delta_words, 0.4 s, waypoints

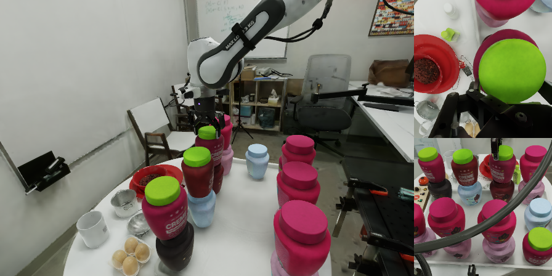R -22 354 690, 0 100 0, 90 0 -45, 83. Camera 638, -3 46 89, 100 6 0

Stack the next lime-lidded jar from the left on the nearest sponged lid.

R left 2 near 6 tipaway 0 open 1
